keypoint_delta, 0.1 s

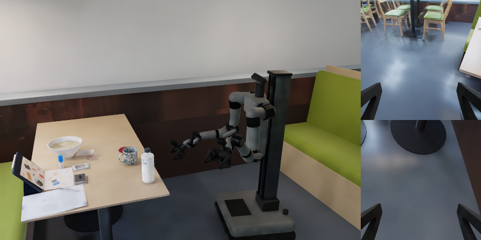R -55 1112 2234, -73 69 2, -18 -22 96, 89. L 166 768 1443, -65 21 -73, -75 0 66, 89. Base. Camera 910, 0 34 94, 100 0 0

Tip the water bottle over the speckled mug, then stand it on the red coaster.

R500500500501501496499499504 L500500500500500500500500500 B509497489
